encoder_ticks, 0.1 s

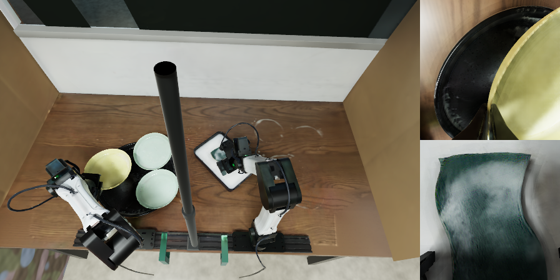R joints 13 97 41 -4 -12 -18, 344 -135 21, 43 31 -85, 57 -82 -1, 91. L joints 49 60 47 -66 16 -38, 155 361 133, 32 -3 -95, 94 -6 33, 3. Camera -168 -39 987, 55 -1 -84, 2 -100 3
2190,3149,2519,1999,1908,1845,91,2609,2726,2578,1299,2228,1616,3

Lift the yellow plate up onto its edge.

2191,3130,2544,1967,1906,1845,92,2609,2726,2578,1299,2228,1616,0
